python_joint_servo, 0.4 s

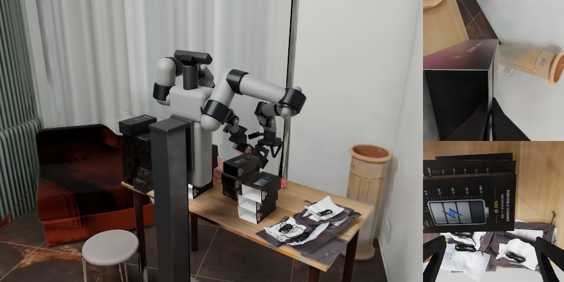R joints -53 74 -75 -141 -6 58 -57, 300 -190 277, -2 -1 -100, 100 -3 -2, 89. L joints -85 7 -129 -68 -130 -16 -15, 532 109 216, 69 -8 -72, 70 -19 69, 3. Camera -1144 -1067 969, 72 61 -34, 65 -76 0
right.servo_j([-0.928, 1.294, -1.302, -2.459, -0.101, 1.019, -0.992])
right.gripper.move(0.089)
left.servo_j([-1.481, 0.130, -2.248, -1.195, -2.262, -0.287, -0.269])
left.gripper.move(0.003)

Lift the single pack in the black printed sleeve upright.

right.servo_j([-0.930, 1.288, -1.303, -2.461, -0.100, 1.027, -0.994])
left.servo_j([-1.485, 0.125, -2.259, -1.197, -2.242, -0.281, -0.294])
left.gripper.move(0.000)
